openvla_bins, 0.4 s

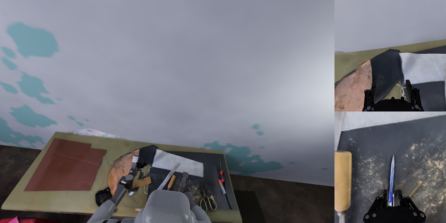R 129 716 1319, 8 51 86, 93 28 -25, 23. L -236 450 1308, 22 -24 95, 97 19 -17, 68. Camera 1454, 1 -70 -71

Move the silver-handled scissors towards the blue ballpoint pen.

128 125 124 128 128 128 85 128 128 128 128 128 128 249
